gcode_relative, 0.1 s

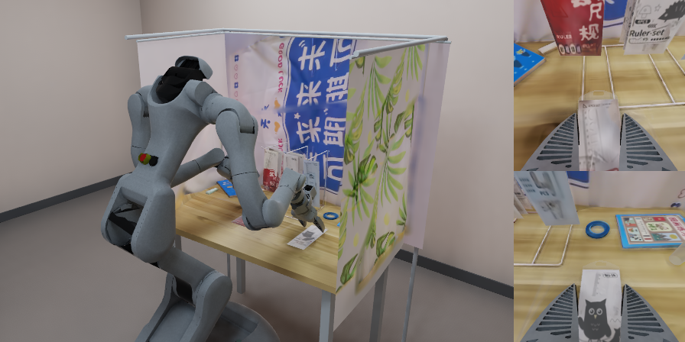R 488 -206 28, 63 7 -77, 10 -100 -1, 78. L 495 100 25, 62 1 -79, 1 -100 0, 74. Camera -992 -1146 915, 72 61 -34, 65 -76 0

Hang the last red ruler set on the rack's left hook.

T1 G91 G1 X0.0 Y0.0 Z0.0 A0.0 B0.0 C0.0 S78.9
T2 G91 G1 X0.0 Y0.6 Z-2.1 A0.0 B0.1 C0.4 S84.6
